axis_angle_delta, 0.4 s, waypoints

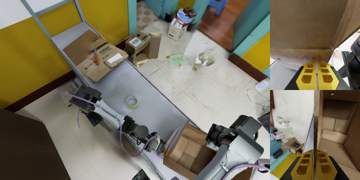R 374 -283 278, 26 6 -96, -91 -33 -27, 3. L 182 -189 168, 28 -91 -29, -96 -29 -1, 0. Camera 63 -106 914, 29 33 -90, 75 -66 0

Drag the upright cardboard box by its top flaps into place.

right position: -1.1 1.7 -1.0; rotation: 0.08 1.00 0.01 3.8; gripper: 0.0
